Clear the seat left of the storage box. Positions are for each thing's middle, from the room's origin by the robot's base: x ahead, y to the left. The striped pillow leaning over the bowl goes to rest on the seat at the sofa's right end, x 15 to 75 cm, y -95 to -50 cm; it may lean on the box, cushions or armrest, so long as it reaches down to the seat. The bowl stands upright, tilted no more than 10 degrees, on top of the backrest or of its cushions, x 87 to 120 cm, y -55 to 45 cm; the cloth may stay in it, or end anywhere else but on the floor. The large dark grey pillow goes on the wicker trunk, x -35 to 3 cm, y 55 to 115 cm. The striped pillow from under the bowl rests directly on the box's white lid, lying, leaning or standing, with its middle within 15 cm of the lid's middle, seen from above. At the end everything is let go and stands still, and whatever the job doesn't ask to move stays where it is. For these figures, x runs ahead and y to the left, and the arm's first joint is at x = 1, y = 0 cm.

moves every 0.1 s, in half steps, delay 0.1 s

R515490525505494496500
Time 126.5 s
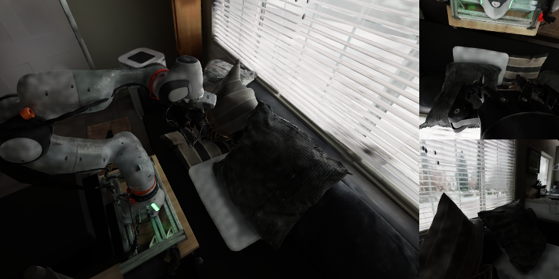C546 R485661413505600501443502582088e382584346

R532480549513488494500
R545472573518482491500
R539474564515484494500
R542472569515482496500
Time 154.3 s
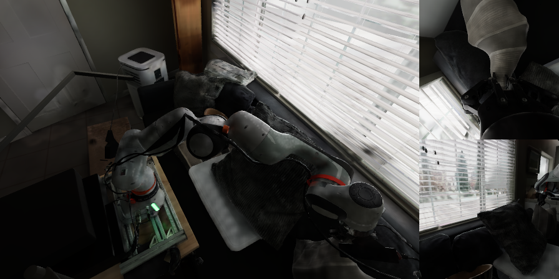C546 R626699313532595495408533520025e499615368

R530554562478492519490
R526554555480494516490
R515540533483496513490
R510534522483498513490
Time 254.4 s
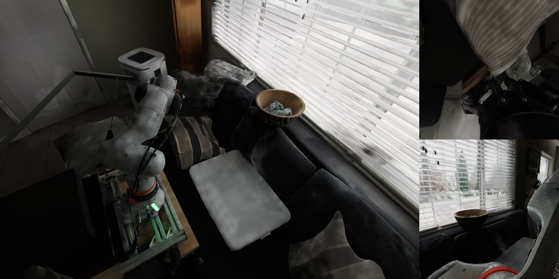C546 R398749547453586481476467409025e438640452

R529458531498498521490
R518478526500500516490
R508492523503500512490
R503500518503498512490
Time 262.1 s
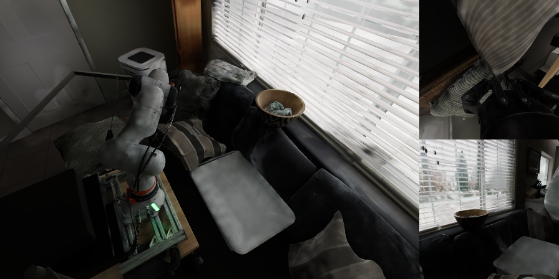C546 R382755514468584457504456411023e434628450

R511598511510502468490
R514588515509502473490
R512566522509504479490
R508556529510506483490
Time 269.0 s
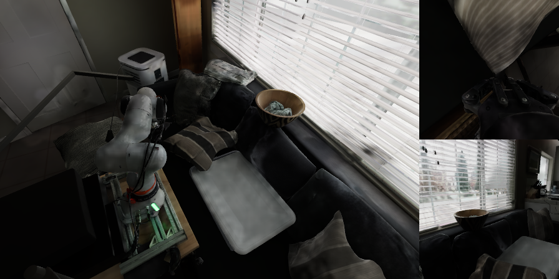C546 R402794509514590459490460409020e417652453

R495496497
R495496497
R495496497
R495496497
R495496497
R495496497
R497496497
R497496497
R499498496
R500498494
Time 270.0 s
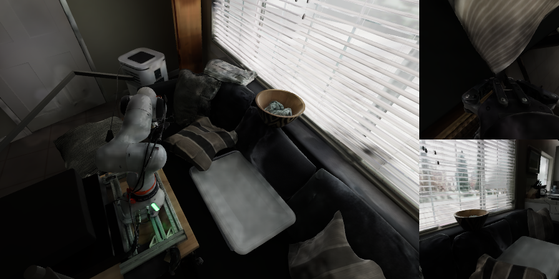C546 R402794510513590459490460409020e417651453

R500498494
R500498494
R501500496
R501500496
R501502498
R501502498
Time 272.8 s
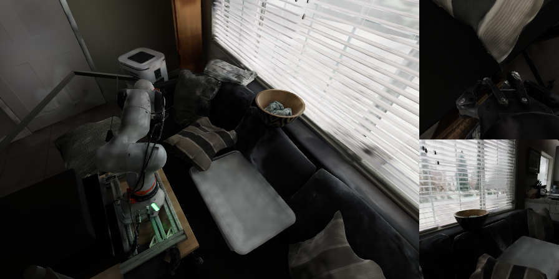C546 R400778524512595472475475406048e417640452

R539468549533540483500
R543476550533540483500
R546480554533542485500
R549484555533542485500
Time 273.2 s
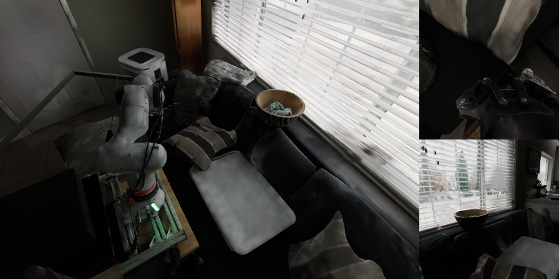C546 R407774534514598486456494411048e417635452

R551486556533540485500
R554494558533540485500
R555502557533540483500
R557518555533540483500
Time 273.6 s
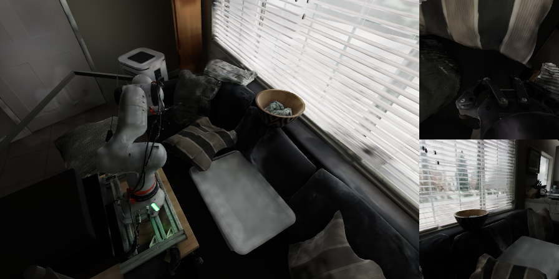C546 R417772543519598499438512422048e416635452

R559534554534538482500
R538538539525526487500
R536556533523522487500
R539566535523522487500
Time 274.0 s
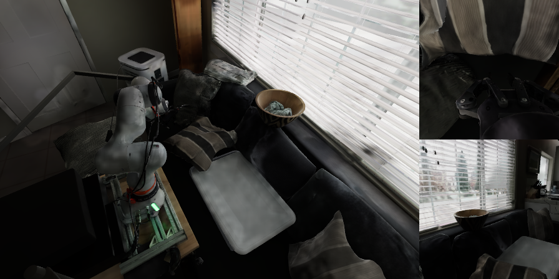C546 R426775548525596509427525436048e414638452

R544572540523522487500
R529560536518514491500
R522560533516512491500
R515554531514510492500
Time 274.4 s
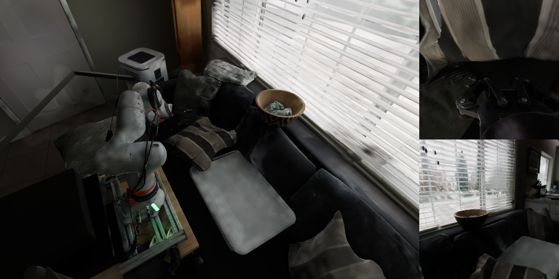C546 R433782550530594514422533446048e414645452

R514550529514510492500
R511548526512508492500
R506544523510506493500
R504540522509504493500
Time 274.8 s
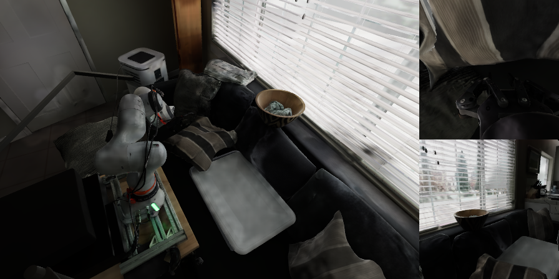C546 R437787552533593517420537452048e414651453

R500536521509504493500
R500532521509504495500
R499532519509504495500
R499532517507504496500
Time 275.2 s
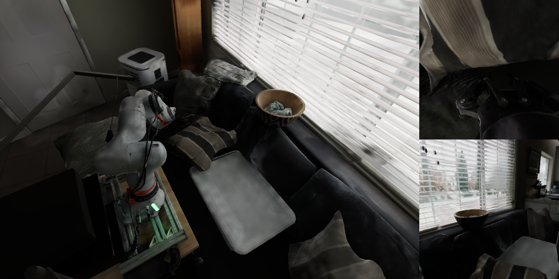C546 R439789553535592519420539455048e414655452

R496530514505502496500
R491526513
R489522511
R487518512
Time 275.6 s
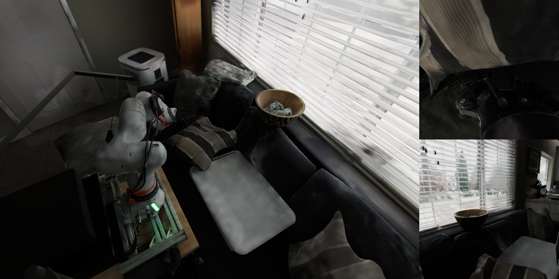C546 R440791554536591519420540456048e414657452

R489518511
R488518510
R490516507
R491510507
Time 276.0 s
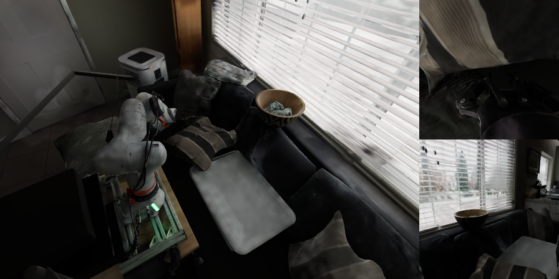C546 R439793554535591520419541457048e414659452

R495504505
R501498504
R504494501
R506494498
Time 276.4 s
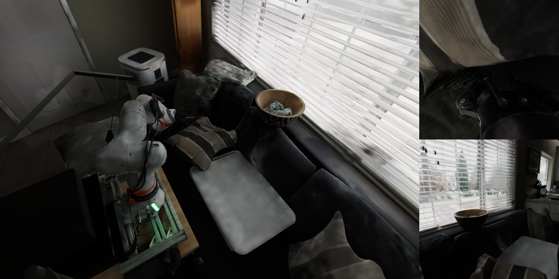C546 R438794555536591522420542457048e414661452

R503496497
R503496495
R501498496
R501498496
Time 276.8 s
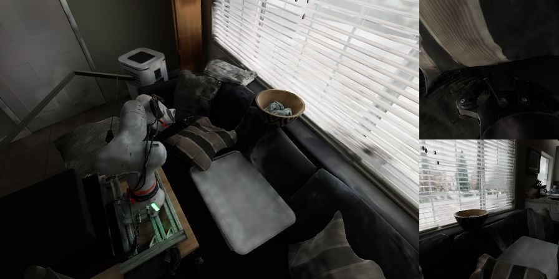C546 R439793555537591521420542457048e414661452

R499498496
R499498496
R499498496
R499498496
R499498496
R499498496
R499498496
R499498496
R499498496
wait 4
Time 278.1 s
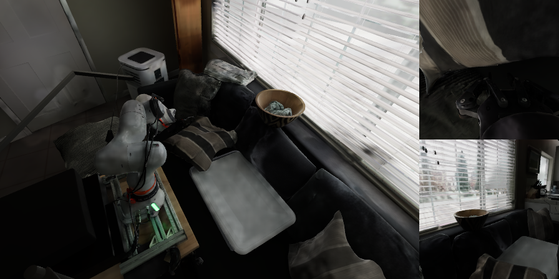C546 R439793555537591520420542457048e414661452

hold
hold
hold
R520504484496500501500
R541508468492500500500
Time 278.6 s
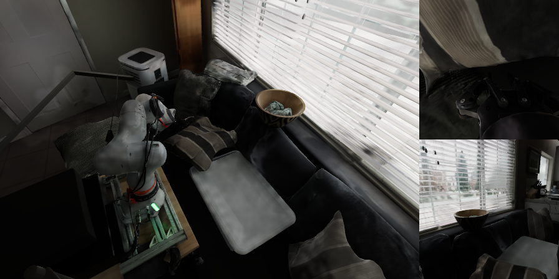C546 R439793554536591520420542457048e415660452

R559510452488500501500
R570510445487498504500
R569504441485496504500
R570502437483496505500
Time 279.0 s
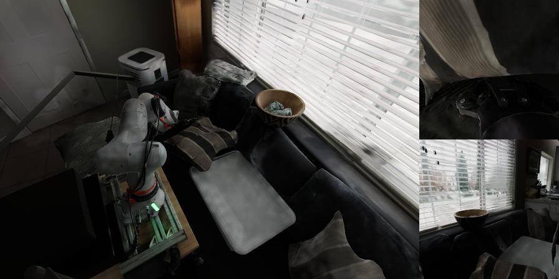C546 R448795547537592514419539456048e418657452

R566492432478498502500
R563482426473498499500
R559468421466500497500
R556456418463500496500
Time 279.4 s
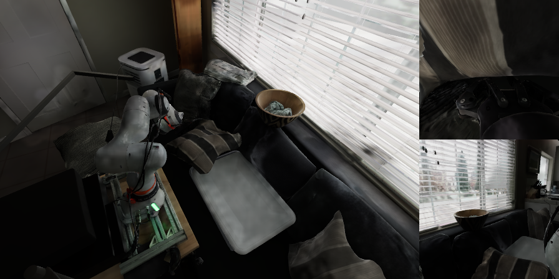C546 R456794539537593504420534451048e421652453

R550446420463500496500
R553444406463504494500
R553446394461506494500
R555448391463506494500
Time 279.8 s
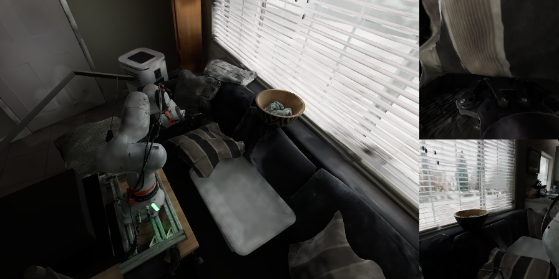C546 R462785531540591490420529447048e423644453

R551442409467504495500
R550436418472502495500
R540450441479502498500
R529466461487500497500
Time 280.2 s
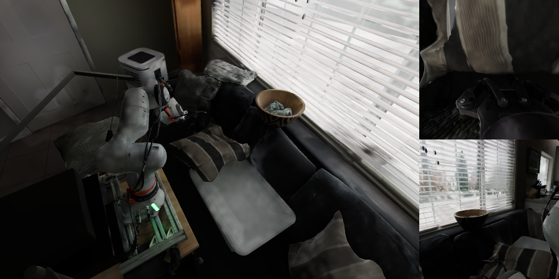C546 R466778520542588478420524445048e423637452

R522482475491500498500
R518494483494500500500
R517498485
R517498487
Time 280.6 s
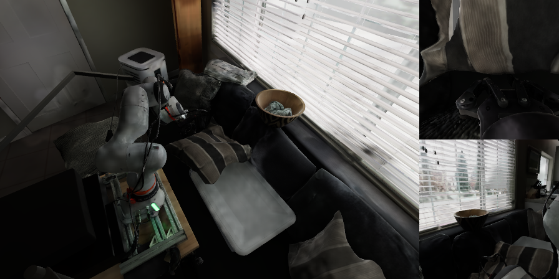C546 R467776518542587476420523444048e424634452

R516498491
R515498494
R510498497
R504498501
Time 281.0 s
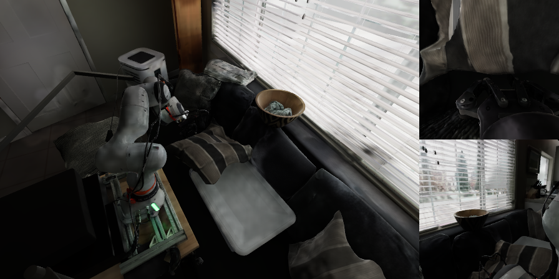C546 R469776517542587474420522444048e424634452

hold
hold
R496500501
R496500501
R496500501
R496500501
R496500501
R496500501
R496500501
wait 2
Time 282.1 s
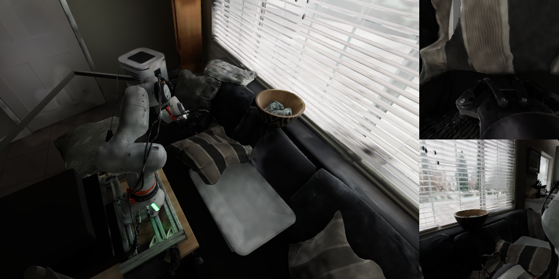C546 R470776517542587474420522444048e425634452

hold
R511482478498500501500
R523464456496502501500
R536448434
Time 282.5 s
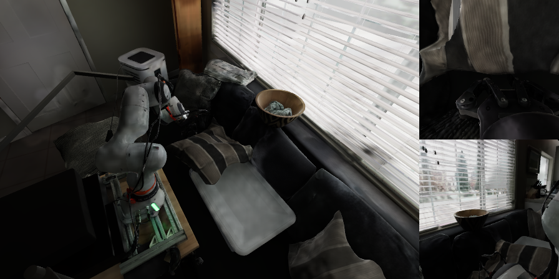C546 R470775515542587473420521444048e425631451

R544436419495502504500
R546436412497502505500
R546440410500502506500
R546450410503500510500
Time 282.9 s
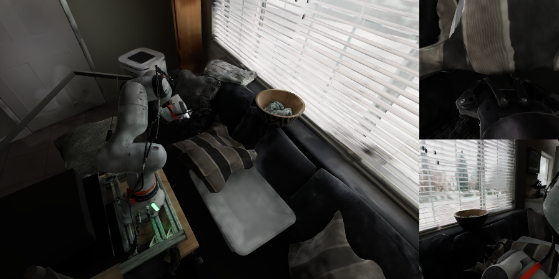C546 R476765505541586469418519445048e427621448

R545458409505500511500
R534474430507498509500
R534478435511498509500
R535478438513496511500
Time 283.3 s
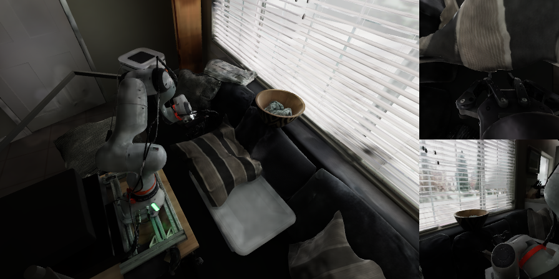C546 R482760492536588468416515448048e431611444

R527482455513494509500
R534482449513496509500
R538480444515496510500
R532486458515496508500
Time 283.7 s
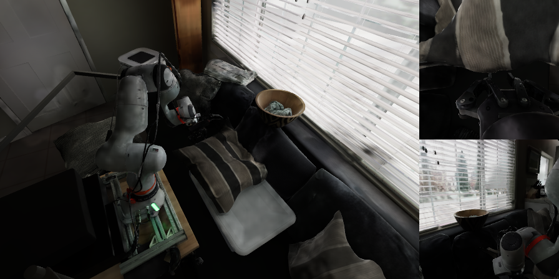C546 R487758483531590471415513449048e435605440

R536488450515496510500
R540490443518496512500
R532492458515494508500
R535494453515496508500
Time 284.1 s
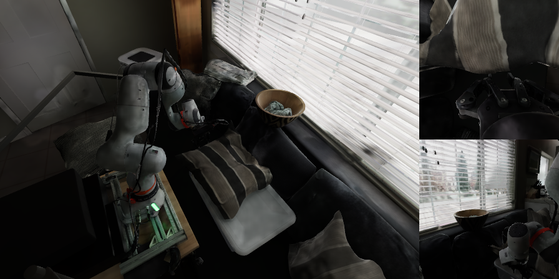C546 R492757473526593475414511450048e440600435

R532494458515496508500
R530496460515496508500
R526496474514494506500
R524496481512494505500
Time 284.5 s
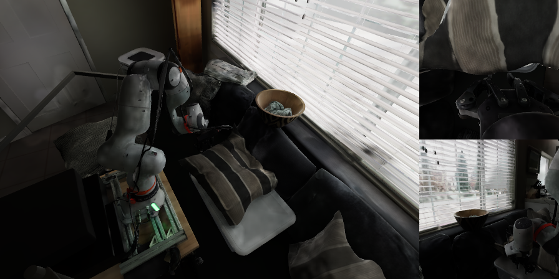C546 R496757465522595479413509451048e445597432

R522496488512494505500
R520496490511494503500
R519496493511496503500
R517498495511496503500
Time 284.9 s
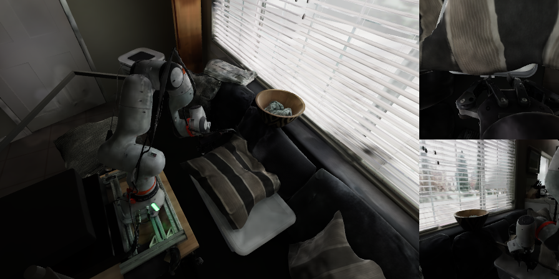C546 R498757461520596481413509451048e448596430

R518498497511496503500
R516498500511494503500
R517498501511494503500
R514498504509494504500
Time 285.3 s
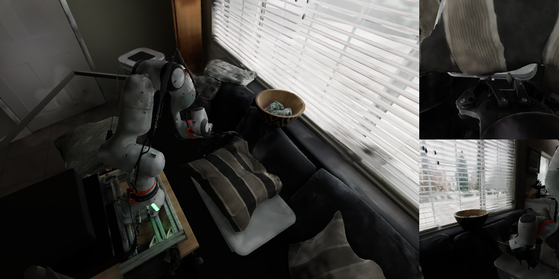C546 R499757458519597483413508452048e450595428

R513496509509496502500
R510496514508496500500
R509498516508494500500
R507498519508494500500
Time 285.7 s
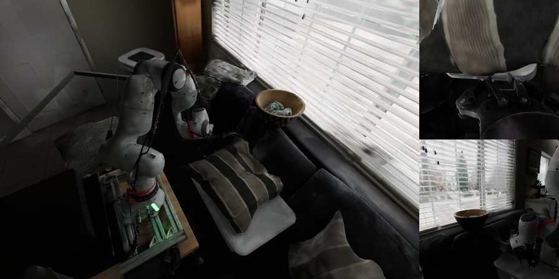C546 R499757457518597483413508452048e451595427

R507498519508494500500
R507498517506496500500
R504498513
R503498512
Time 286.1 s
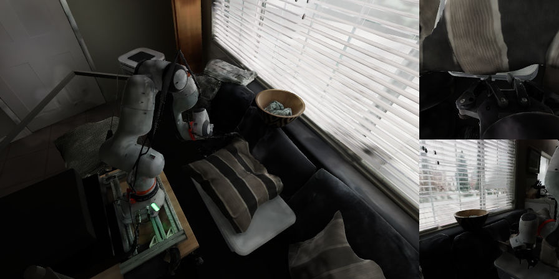C546 R500756458518597486414509450048e452595426

R500500508
R502502506
R501502504
R503502503
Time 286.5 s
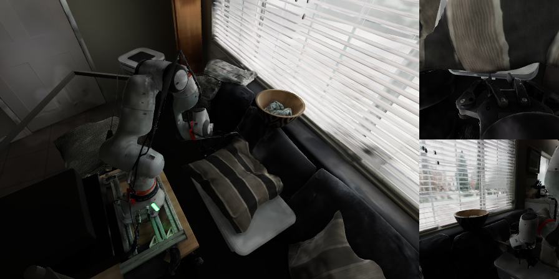C546 R500756459518597487414509450048e453595426

R502502501
hold
R502504499
R502504499
R502504499
R501504498
R501504498
R499504498
R499504498
R501504498
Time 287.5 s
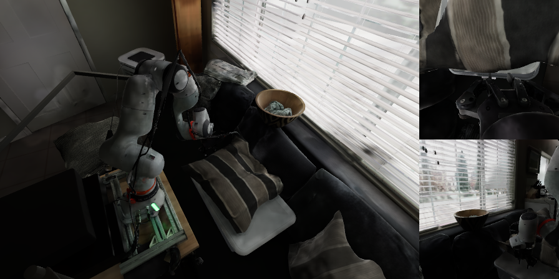C546 R500756459518597487414509450048e453595426

hold
hold
hold
hold
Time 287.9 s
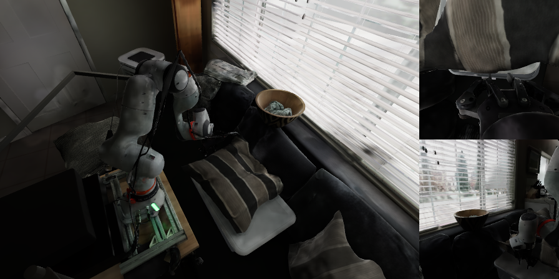C546 R501756459518597487414509450048e453595426

hold
R485458519
R471418539
R467374536505502503500
R466340526508504506500
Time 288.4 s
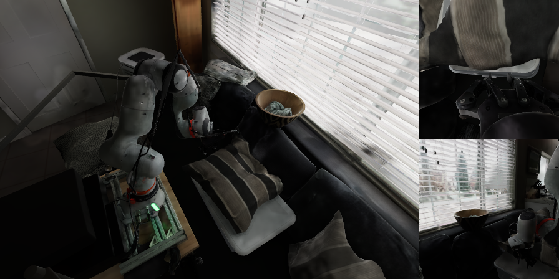C546 R499751463519597486414509450048e451591422

R475324492511506511500
R479322462513506517500
R483370453511504516495
R494390425510504514495
